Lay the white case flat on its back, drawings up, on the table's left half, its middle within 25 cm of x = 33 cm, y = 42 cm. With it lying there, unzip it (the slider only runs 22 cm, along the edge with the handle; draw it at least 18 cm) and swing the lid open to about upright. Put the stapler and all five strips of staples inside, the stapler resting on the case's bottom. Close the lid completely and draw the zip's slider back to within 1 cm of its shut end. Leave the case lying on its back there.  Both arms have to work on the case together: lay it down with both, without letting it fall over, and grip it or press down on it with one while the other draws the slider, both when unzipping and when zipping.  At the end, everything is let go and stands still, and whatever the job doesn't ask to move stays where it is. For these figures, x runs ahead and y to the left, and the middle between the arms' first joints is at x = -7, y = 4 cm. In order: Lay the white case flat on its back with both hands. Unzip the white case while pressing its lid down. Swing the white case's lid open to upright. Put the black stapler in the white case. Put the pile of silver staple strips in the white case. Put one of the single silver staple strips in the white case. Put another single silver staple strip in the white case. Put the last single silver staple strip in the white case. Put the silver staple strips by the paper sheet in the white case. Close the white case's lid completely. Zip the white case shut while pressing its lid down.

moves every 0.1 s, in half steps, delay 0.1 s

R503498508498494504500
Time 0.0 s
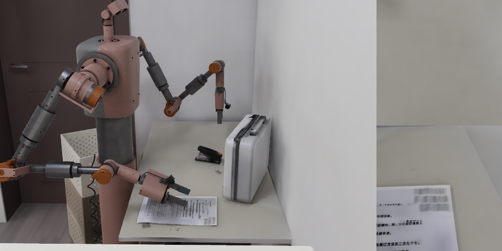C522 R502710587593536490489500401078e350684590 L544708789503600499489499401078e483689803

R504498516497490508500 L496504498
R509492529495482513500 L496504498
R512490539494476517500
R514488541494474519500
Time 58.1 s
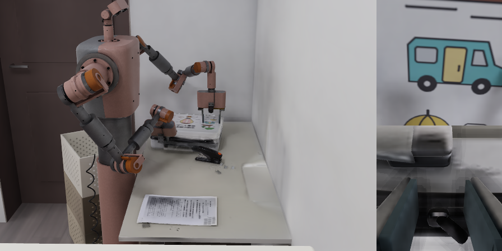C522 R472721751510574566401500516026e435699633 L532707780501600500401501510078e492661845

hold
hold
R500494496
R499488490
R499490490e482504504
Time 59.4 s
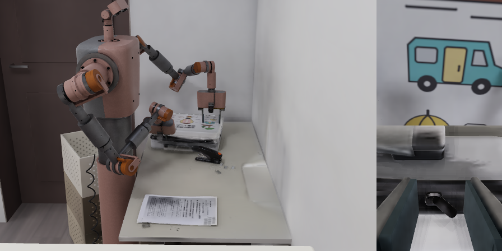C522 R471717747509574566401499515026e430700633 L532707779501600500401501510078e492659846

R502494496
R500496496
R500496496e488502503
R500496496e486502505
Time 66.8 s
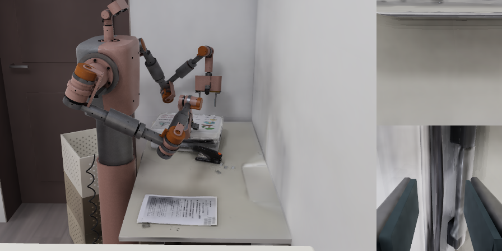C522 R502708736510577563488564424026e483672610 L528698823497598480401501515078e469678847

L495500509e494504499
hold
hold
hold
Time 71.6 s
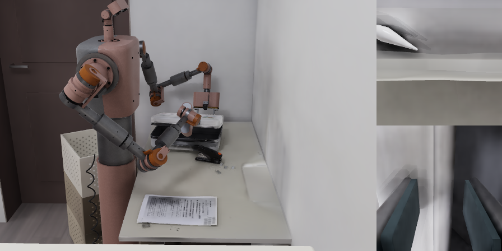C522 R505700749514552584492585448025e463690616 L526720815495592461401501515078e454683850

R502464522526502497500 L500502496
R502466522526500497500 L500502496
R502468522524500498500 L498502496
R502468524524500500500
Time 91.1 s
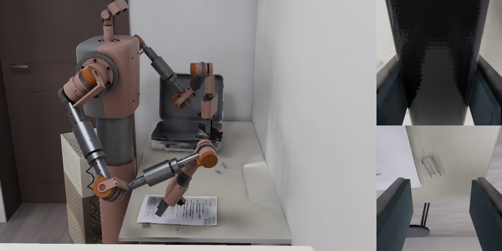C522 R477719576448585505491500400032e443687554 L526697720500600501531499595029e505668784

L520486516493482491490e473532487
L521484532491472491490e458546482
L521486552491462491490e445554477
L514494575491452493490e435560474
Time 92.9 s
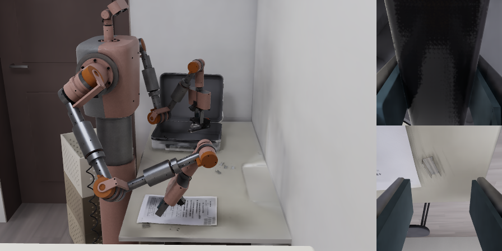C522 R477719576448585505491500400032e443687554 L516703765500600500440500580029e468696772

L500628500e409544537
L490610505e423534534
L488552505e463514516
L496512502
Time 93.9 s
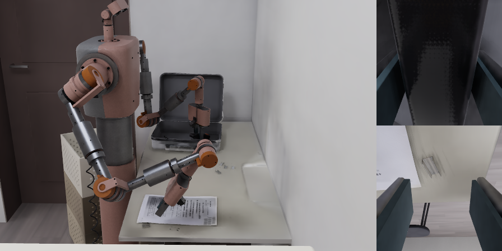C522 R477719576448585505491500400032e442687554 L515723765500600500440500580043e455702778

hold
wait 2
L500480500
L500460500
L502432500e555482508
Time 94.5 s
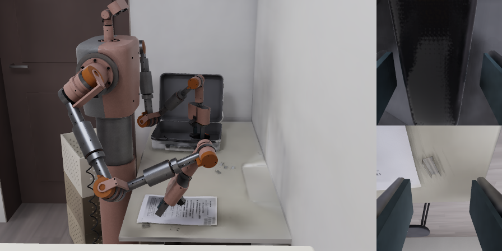C522 R477719576448585505491500400032e442687554 L515721766500600500440499580049e457701777

L502410498e575474506
L504422500
L504442500
L502470500
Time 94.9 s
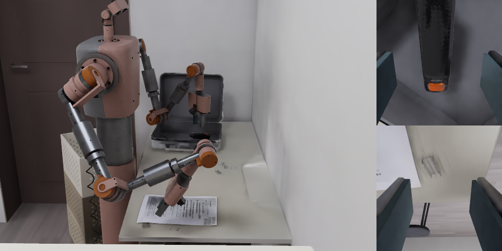C522 R477719576448585505491500400032e442687554 L516705766500600501440500580049e468697777

L502490498e511496507
Le505500512
hold
hold
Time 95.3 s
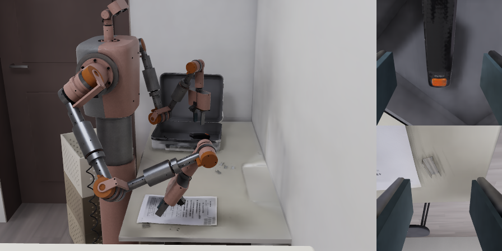C522 R477719576448585505491500400032e442687554 L516703765500600500440500580049e471695777

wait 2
L509500491500506498500e506498501
L534498462500524496500e520490502
L561498423499544494500e540478500
L573500390499560492500e556468498
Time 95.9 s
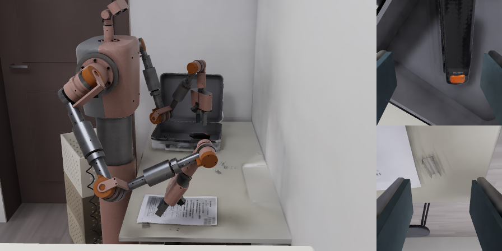C522 R477719576448585505491500400032e442687554 L520702759502600499450502587049e474693777

L573506368501570494500e566458499
L562514359502572496500e572450499
L544524363504570500500e572444499
L530534380504562502500e568442499
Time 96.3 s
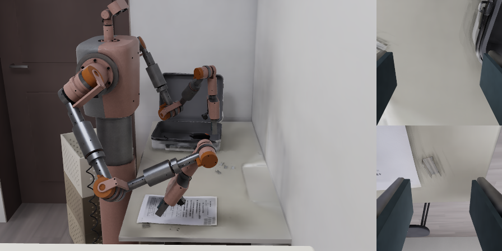C522 R477719576448585505491500400032e442687554 L534705731505600497500503600049e487685777

L521540407507552505500e560444500
L513540434507540505500e550448499
L510532459505528506500e536460500
L506520479504514504500e522476500
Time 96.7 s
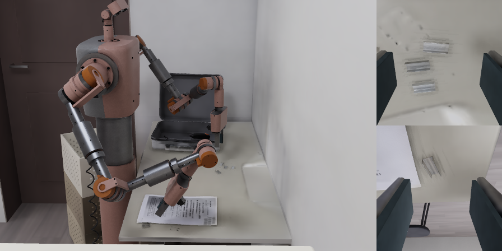C522 R477719576448585505491500400032e442687554 L538712712501600499536501593049e499674776

L503508494e508490499
hold
hold
hold
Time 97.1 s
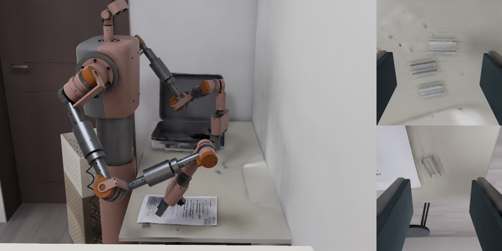C522 R477719576448585505491500400032e442687554 L539714711500600500540500592049e500672776

hold
L510538497e488514499
L522610496e463540494
L518628502e457546492
L503570506e476526498
L498516500
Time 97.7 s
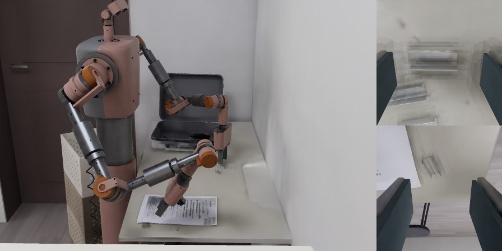C522 R477719576448585505491500400032e442687554 L542732711500600501540499592049e496677775

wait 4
L500502500
L500506500
L500506500e514492517
L500506502e516490520
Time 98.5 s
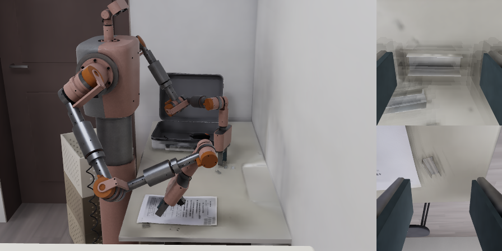C522 R477719576448585505491500400032e442687554 L542734710500600500540500592049e495678775

L502504504
L500504502
L500506500
L500506500
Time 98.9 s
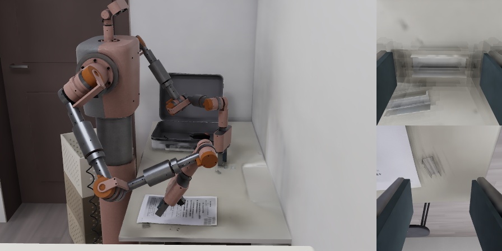C522 R477719576448585505491500400032e442687554 L542734710500600500540500592049e497677777

L500506500
L500506500
L500506502e507496509
L500504500e507496511
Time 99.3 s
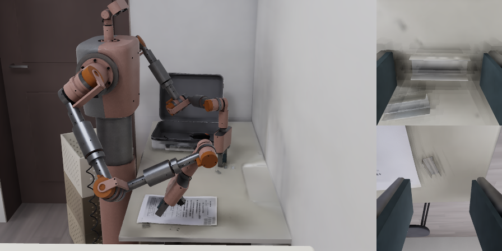C522 R477719576448585505491500400032e442687554 L542735710500600500540500592049e497677777

L500504502
L500506502
L500500500
L500500500
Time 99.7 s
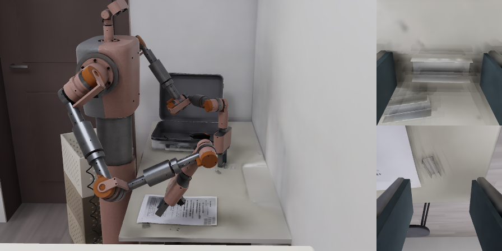C522 R477719576448585505491500400032e442687554 L542736710500600500540500592049e498676778

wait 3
L500500502
L500500500500500500460
L500500502500500500460
L500500500500500500470
L500500500500500500470
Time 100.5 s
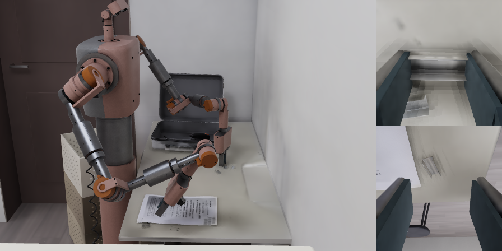C522 R477719576448585505491500400032e442687554 L542736710501600500540500592030e498676778

L500500500500500500470
L500480500
L500462500
L500432498
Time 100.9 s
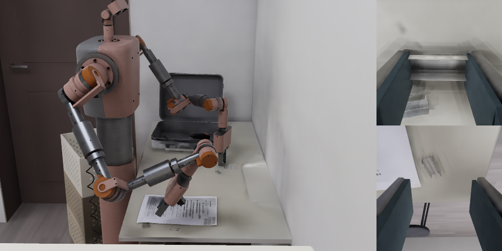C522 R477719576448585505491500400032e442687554 L542734711500600501540499592030e498675778

L502408498
L504400498
L502402498
L502424498e530460501
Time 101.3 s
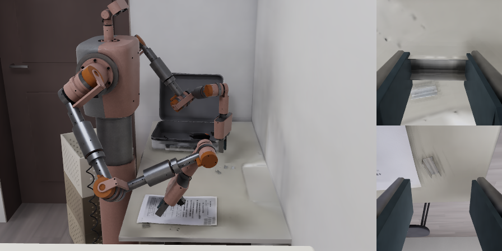C522 R477719576448585505491500400032e442687554 L542718711500600501540499592030e502671777

L502446498e527464505
L502472500
L502492500
hold
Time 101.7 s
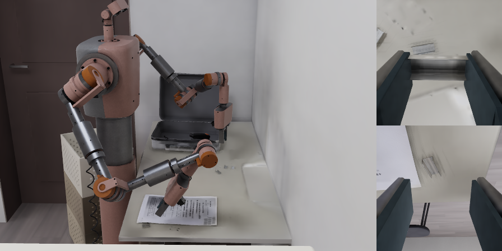C522 R477719576448585505491500400032e442687554 L542706710501600500540500592030e506665776

hold
L504496504500498500490e498504500
L514486515496492496490e488516501
L523478532491484493490e474534503
L532474555489476491490e462548502
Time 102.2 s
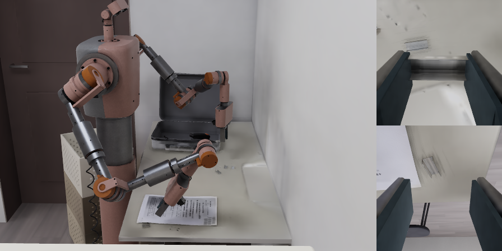C522 R477719576448585505491500400032e442687554 L544704713502600499535500594030e504667777

L533476587489464491490e452558503
L524484622489452495490e442564502
L510500654492444499490e434564501
L484516675496436502490e428562501
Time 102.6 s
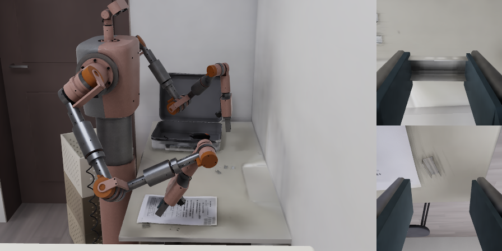C522 R477719576448585505491500400032e442687554 L550700731509599494513505599030e496677777

L454530682501434508490e428556501
L429536672503436512490e432548499
L418536645503444514490e439538498
L424530606501456514490e454528499
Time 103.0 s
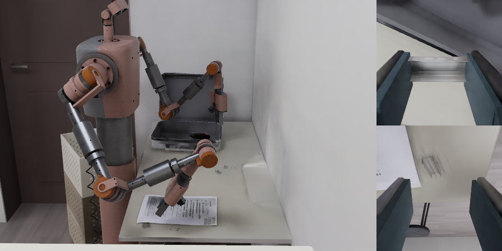C522 R477719576448585505491500400032e442687554 L542705768506600498466504594030e481689778

L450518561501472508490e472516499
L480506522500490502490e488506499
L496502504
hold
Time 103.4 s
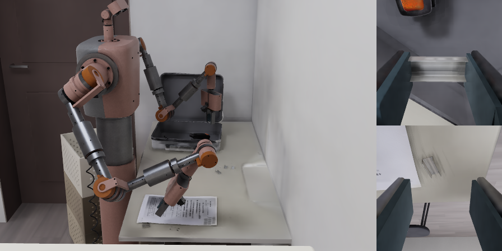C522 R477719576448585505491500400032e442687554 L531709783500600500447500585030e474693778

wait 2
L502526502e487510509
L504584502e453530529
L498626500e428542543
L488610501e437532537
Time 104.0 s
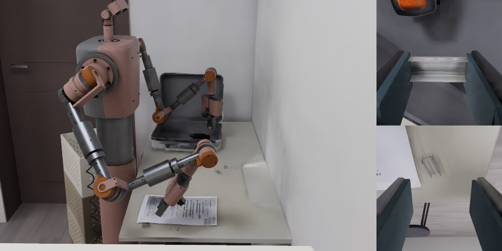C522 R477719576448585505491500400032e442687554 L533720782501600499447501585030e469696780

L490552501e472514517
L496512502
hold
hold
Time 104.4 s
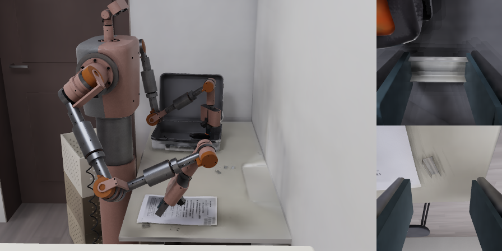C522 R477719576448585505491500400032e442687554 L531730783500600500447500585030e462700784

hold
L500500500500500500520
L500500500500500500520
L500500500500500500512
hold
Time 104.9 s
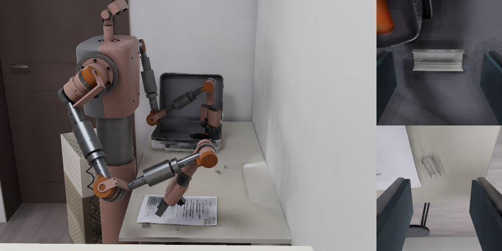C522 R477719576448585505491500400032e442687554 L531730783500600500447500585050e462700784

hold
hold
L500488500
L500476500
L502448500e534488521
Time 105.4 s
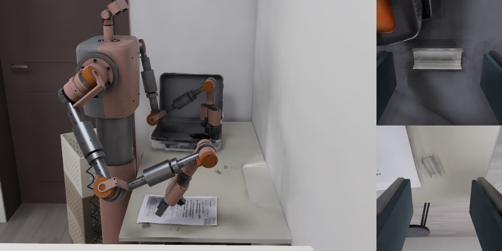C522 R477719576448585505491500400032e442687554 L531729783500600500447500585050e464699784

L502424498e549482525
L504408502
L502402502
L504420500
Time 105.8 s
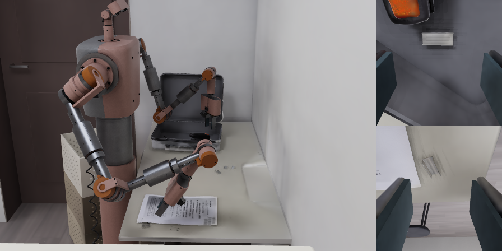C522 R477719576448585505491500400032e442687554 L531713783500600500447500585050e472696787

L504442498
L502470498e524486514
L502490500e510496517
hold
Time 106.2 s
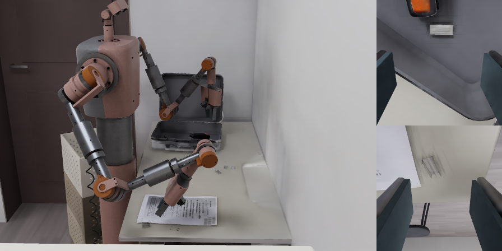C522 R477719576448585505491500400032e442687554 L531703782500600499447501585050e480691786

hold
hold
L509500487500504500500e506496497
L533498450500516496500e519488494
L558494402497530494500e535476488
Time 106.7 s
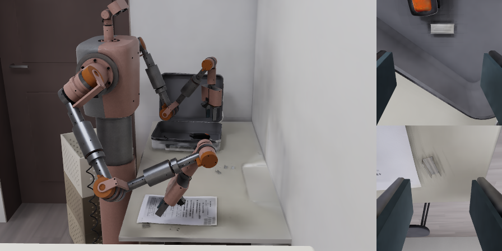C522 R477719576448585505491500400032e442687554 L533703780501600499450501587050e481690787

L570492354495540492500e550464481
L566494320495546492500e558452476
L546502302497550494500e563444471
L520514303500548498500e563436469
